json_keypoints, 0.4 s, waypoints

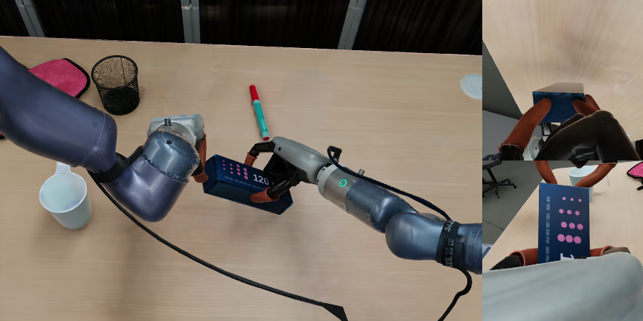R 424 -21 122, -28 86 -43, 96 23 -15, 52, tips -7 92 124, -17 135 144, -21 86 87, -36 86 75, -51 88 65. L 415 62 166, -14 -57 -81, 96 11 -24, 22, tips 24 93 113, 46 115 135, 40 78 83, 51 81 67, 66 79 55. Camera -1 -2 861, 54 0 -84, 4 -100 2
{"right": {"points": [456.8, -124.4, 172.8, 389.1, -29.5, 127.0, 458.1, -12.7, 116.2], "thumb": [-7.4, 92.4, 123.9], "index": [-17.0, 134.8, 144.2], "middle": [-21.5, 85.9, 87.4], "ring": [-35.9, 86.4, 74.9], "little": [-51.0, 87.7, 64.9]}, "left": {"points": [431.5, 130.3, 263.4, 435.3, 64.2, 161.1, 394.6, 59.5, 171.4], "thumb": [24.4, 92.5, 113.0], "index": [45.7, 115.0, 135.5], "middle": [39.5, 78.2, 83.4], "ring": [50.9, 80.6, 66.7], "little": [65.5, 78.8, 54.7]}}

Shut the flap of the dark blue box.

{"right": {"points": [453.4, -116.2, 172.6, 390.8, -27.3, 111.3, 457.3, -12.6, 103.1], "thumb": [-7.4, 92.1, 124.4], "index": [-17.0, 134.9, 144.2]}, "left": {"points": [429.2, 149.4, 274.9, 430.8, 82.9, 173.1, 393.2, 78.7, 182.7], "thumb": [24.4, 92.5, 113.1], "index": [45.8, 115.1, 135.5]}}
